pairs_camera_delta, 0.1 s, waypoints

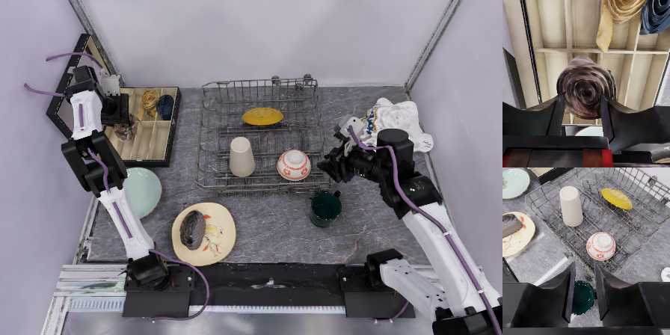R 188 -19 803, -68 -33 66, 67 -65 36, 28. L -447 -153 1078, 4 3 100, 100 0 -4, 48. Camera 950, -4 -50 -87

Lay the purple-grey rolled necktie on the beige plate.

R: position x=+1 y=+0 z=+1 rotation rx=+0.4 ry=+0.4 rz=+0.1 grip=+1 | L: position x=+7 y=-1 z=-53 rotation rx=-0.7 ry=+0.4 rz=+0.3 grip=-44
